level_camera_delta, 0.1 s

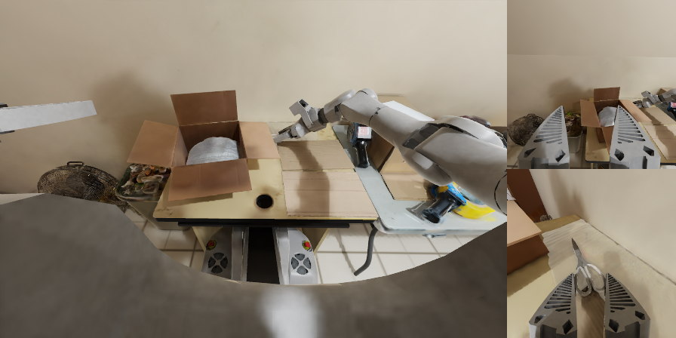R 111 516 721, -60 68 42, 57 -1 82, 71. L -311 134 258, -1 35 94, 100 -2 1, 119. Base. Head 0 45. Camera 550, 0 71 70, 100 0 0

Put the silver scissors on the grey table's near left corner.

R504489498500500500459 B500500500 E500499
